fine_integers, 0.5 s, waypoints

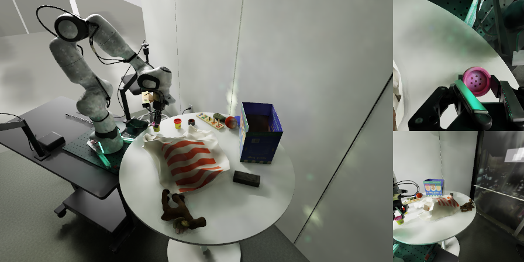R 188 208 68, -19 -18 -97, -67 74 -1, 50. Camera 941 -609 857, -39 68 -62, 87 50 0
18761,20850,6792,10370,-27053,1449,5005

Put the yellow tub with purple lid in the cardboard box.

28605,23506,18016,18783,-24192,696,1055
